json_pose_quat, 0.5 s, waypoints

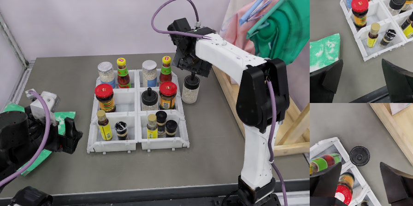R 454 -197 176, 59 -38 -71, -53 -85 1, 85. L 195 222 202, 84 -34 -41, -38 -93 0, 81. Camera -197 -7 765, 64 -4 -76, -6 -100 0
{"right": {"position": [0.454, -0.197, 0.176], "rotation": [0.111, 0.889, -0.254, 0.364], "gripper": 0.085}, "left": {"position": [0.195, 0.222, 0.202], "rotation": [0.104, 0.824, -0.162, 0.532], "gripper": 0.081}}

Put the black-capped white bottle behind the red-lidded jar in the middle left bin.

{"right": {"position": [0.468, -0.202, 0.108], "rotation": [0.109, 0.888, -0.255, 0.366], "gripper": 0.087}, "left": {"rotation": [0.104, 0.825, -0.161, 0.532], "gripper": 0.082}}
